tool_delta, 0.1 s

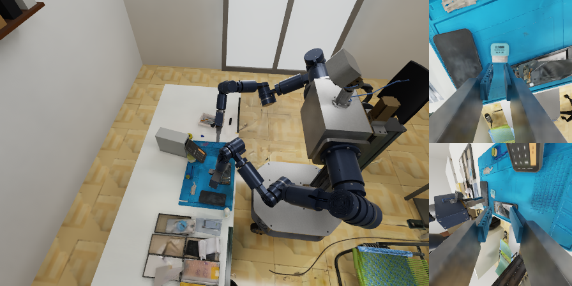R 13 1049 798, -10 67 -73, 8 74 67, 26. L 3 1128 566, -13 99 5, 39 0 92, 16. Camera 1197, -1 80 59, 100 1 0

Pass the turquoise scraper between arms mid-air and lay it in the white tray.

R500500500500500500499 L498499502500500500499
